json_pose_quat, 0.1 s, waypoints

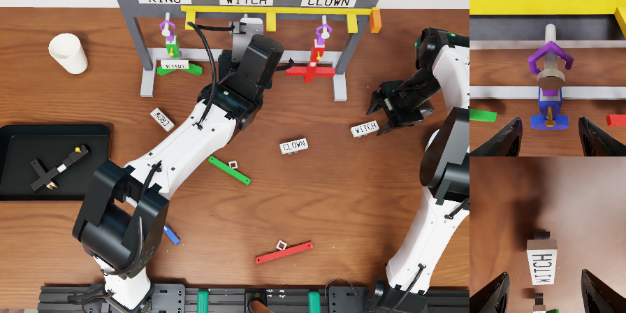R 396 -280 62, -12 34 -93, -95 -31 1, 51. L 483 26 200, 85 -1 -53, -1 -100 0, 44. Camera 10 43 892, 34 1 -94, 1 -100 0
{"right": {"position": [0.396, -0.280, 0.062], "rotation": [0.103, -0.796, 0.577, 0.151], "gripper": 0.051}, "left": {"position": [0.483, 0.026, 0.200], "rotation": [0.003, 0.875, -0.004, 0.484], "gripper": 0.044}}

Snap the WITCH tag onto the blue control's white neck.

{"right": {"position": [0.390, -0.271, 0.048], "rotation": [0.101, -0.796, 0.577, 0.152], "gripper": 0.052}, "left": {"position": [0.483, 0.025, 0.200], "rotation": [0.004, 0.875, -0.007, 0.484]}}
